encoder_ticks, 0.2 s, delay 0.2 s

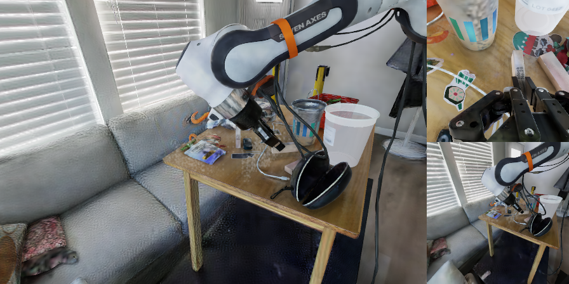R joints -20 38 61 -94 -42 68 -8, 470 140 38, -36 -58 -73, -85 53 0, 14. Camera 149 598 345, 71 -52 -47, -62 -79 -6
1820,2477,2744,974,1570,2825,1960,14

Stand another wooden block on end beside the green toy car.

1463,2284,2998,818,1654,3114,1629,0
